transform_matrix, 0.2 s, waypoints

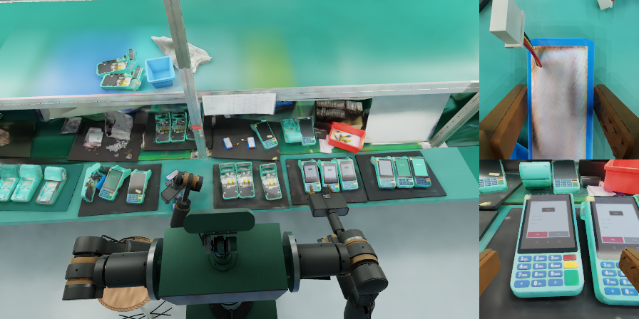R 357 -422 85, 93 1 -36, 1 -100 0, 72. L 391 234 26, 23 26 -94, 73 -68 -1, 36. Camera -166 -34 1179, 53 -3 -85, -5 -100 0
right matrix: 0.356 0.012 0.934 0.357 0.000 -1.000 0.012 -0.422 0.934 -0.005 -0.356 0.085; gripper: 0.072
left matrix: 0.642 0.731 0.231 0.391 0.685 -0.682 0.256 0.234 0.345 -0.007 -0.939 0.026; gripper: 0.036

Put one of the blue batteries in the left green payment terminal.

right matrix: 0.356 0.011 0.935 0.357 0.000 -1.000 0.012 -0.422 0.935 -0.005 -0.356 0.085
left matrix: 0.679 0.693 0.243 0.392 0.649 -0.721 0.244 0.227 0.345 -0.008 -0.939 0.062; gripper: 0.025
